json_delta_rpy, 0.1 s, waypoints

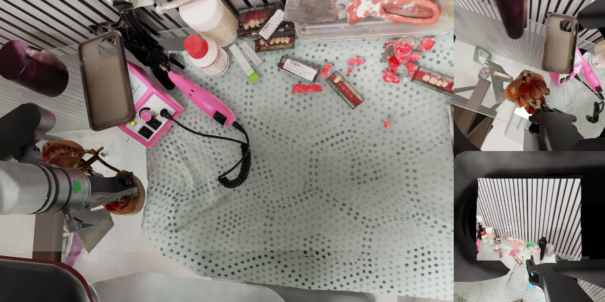R 241 -426 234, 76 29 -58, 37 -93 1, 66. L 160 192 39, 0 0 -100, 41 -91 0, 6. Camera 158 -200 727, 9 32 -94, 4 -95 -32

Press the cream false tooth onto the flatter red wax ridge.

{"left": {"position": {"x": 0.8, "y": 0.8, "z": 0.4}, "rotation": {"roll": 0.2, "pitch": -0.1, "yaw": 0.0}, "grip": 0.06}}
